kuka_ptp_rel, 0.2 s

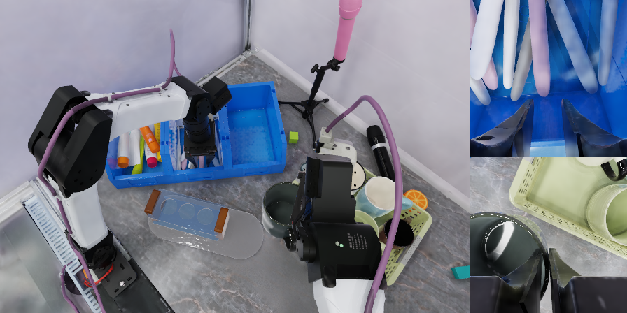R joints 44 117 117 -52 10 10, 381 32 199, 55 30 -78, 50 -87 2, 7. L joints 6 110 77 -55 -3 -42, 333 322 41, 4 5 -100, 74 -67 0, 24. Camera 145 -3 767, 32 33 -89, 73 -69 0

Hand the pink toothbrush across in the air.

R: PTP_REL {A1 3.15, A2 -3.86, A3 -7.86, A4 3.43, A5 2.15, A6 2.21}
R: GRIP(0.0)
L: PTP_REL {A1 0.03, A2 -0.02, A3 -0.08, A4 0.58, A5 0.19, A6 0.08}
L: GRIP(23.8)
